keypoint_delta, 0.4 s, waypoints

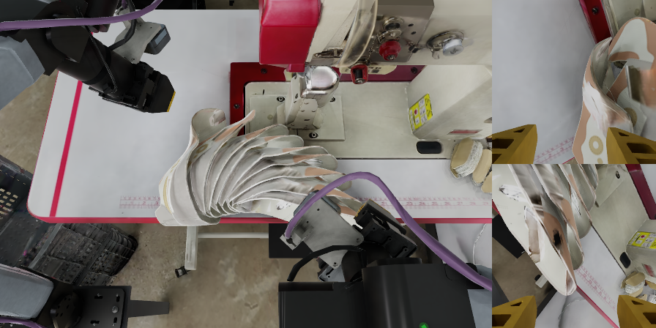R 148 490 103, 10 75 65, 56 -58 59, 46. L -151 500 319, 35 91 20, 88 -25 -41, 41. Camera 697, 0 93 37, 100 0 0

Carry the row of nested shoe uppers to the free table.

R481530474524483527483467523 L530540522517488467537498476
